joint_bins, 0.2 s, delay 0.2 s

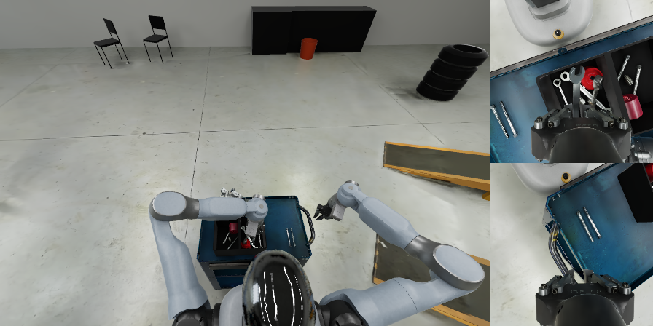R joints -108 -20 73 102 1 35 -60, 452 -328 166, 15 19 -97, 46 85 24, 17. L joints 126 70 -92 -106 1 -25 61, 394 0 121, 8 -3 -100, 32 95 0, 14. Camera -44 59 1158, 68 -1 -74, -2 -100 -1

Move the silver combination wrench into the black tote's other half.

128 128 128 128 128 128 128 44 135 128 128 129 134 130 127 0
